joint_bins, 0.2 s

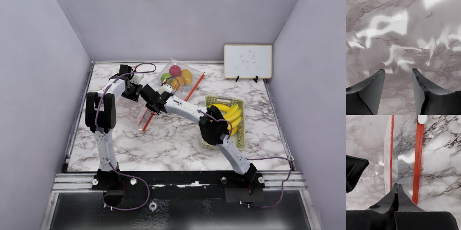R joints 53 139 120 -38 27 74, 394 139 63, 65 11 -75, -35 -84 -42, 0. L joints -5 122 89 -32 9 16, 470 255 21, 40 -17 -90, -39 -92 0, 41. Camera -163 41 951, 49 -1 -87, -1 -100 1

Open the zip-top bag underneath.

128 129 130 126 128 128 0 128 128 128 128 128 128 114
